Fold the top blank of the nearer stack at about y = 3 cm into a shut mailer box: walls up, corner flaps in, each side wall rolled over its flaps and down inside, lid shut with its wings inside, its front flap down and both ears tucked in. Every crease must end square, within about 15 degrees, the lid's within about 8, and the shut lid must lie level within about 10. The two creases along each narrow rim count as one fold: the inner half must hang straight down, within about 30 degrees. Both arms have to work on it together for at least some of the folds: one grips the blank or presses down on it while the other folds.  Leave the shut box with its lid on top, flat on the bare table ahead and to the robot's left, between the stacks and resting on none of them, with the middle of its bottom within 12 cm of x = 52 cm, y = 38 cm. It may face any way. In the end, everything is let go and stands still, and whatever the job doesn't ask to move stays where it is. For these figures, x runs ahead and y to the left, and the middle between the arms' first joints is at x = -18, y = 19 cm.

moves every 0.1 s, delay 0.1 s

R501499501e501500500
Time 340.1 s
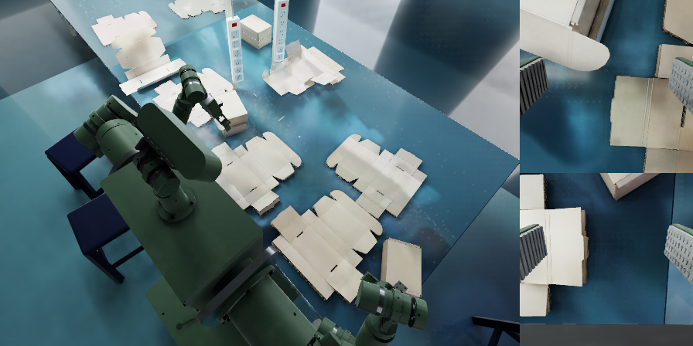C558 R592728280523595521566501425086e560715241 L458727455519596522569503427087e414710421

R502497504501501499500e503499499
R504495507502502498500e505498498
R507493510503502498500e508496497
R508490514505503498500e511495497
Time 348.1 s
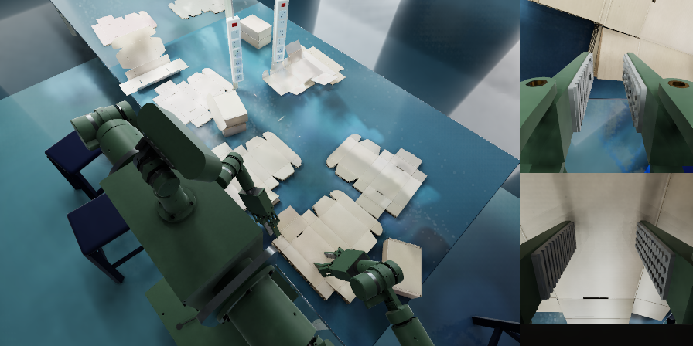C558 R555753312473591530425500434048e595679212 L512745334538584461575447459024e421718365

hold
R500501500
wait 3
R500503500
R500504500
hold
R500501500
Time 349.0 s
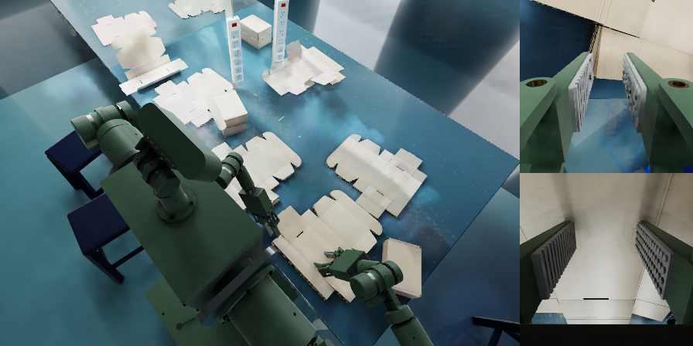C558 R555753312473591531425500434048e595680212 L512745334538584461575447459024e420718365

R500500500
hold
R500500499
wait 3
L500507496
R500500500 L499515492501500499500
L498515493
L498511496
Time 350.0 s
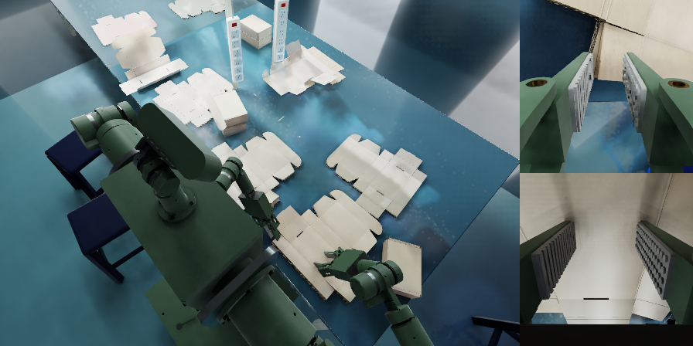C558 R555753312473591531425500434048e595680212 L513749332539584461574447459024e418719364

L501505496e498498490
L503501496e501497488
L504499495
L505499495
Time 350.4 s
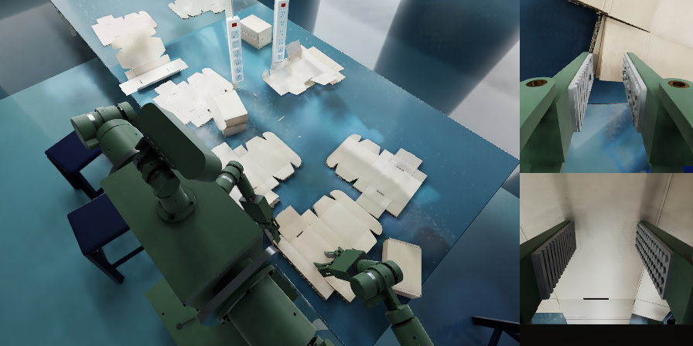C558 R555753312473591531425500434048e595680212 L513751330538584461574447459024e417718361

L505495497
L504491500
L505489500
L506489500
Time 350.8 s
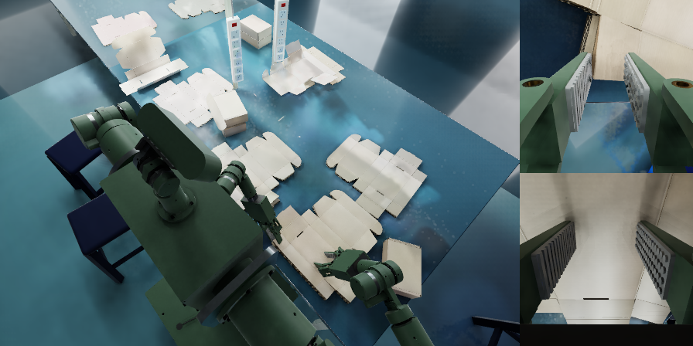C558 R555753312473591531425500434048e595680212 L514749329538584461574448458026e419717361

R500500499 L504493500
L502498500
hold
hold
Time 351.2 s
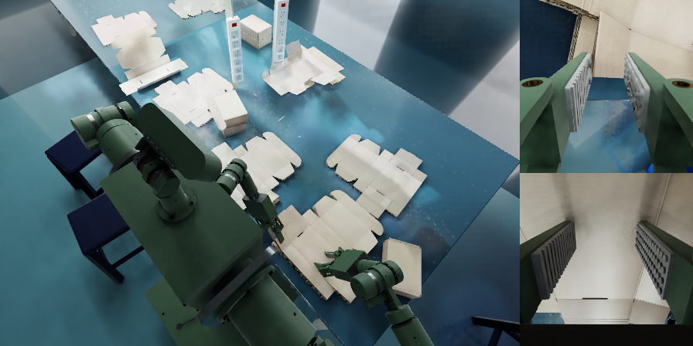C558 R555753312473591531425500434048e595680212 L516747329538584461574447458026e422716360

hold
L502495500499499500500
L505490500498499499500
L507490498497499498500
L507491497496499497500
L508492495496499497500
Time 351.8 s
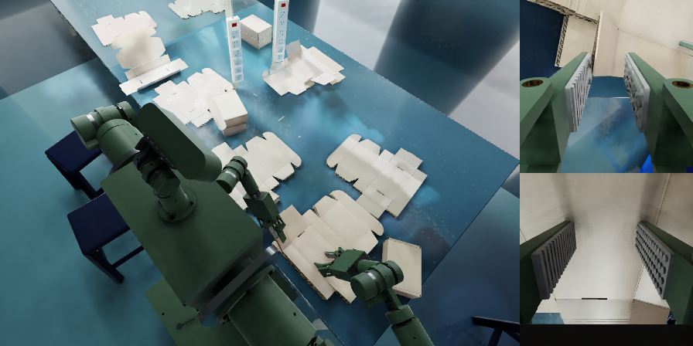C558 R555753312473591531425500434048e595680212 L518743329540582459573444461026e423716360

R499500500 L509494494496499497500e501501505
L509495495496499497500e500502507
L509495496497499498500
L500500500500500500500
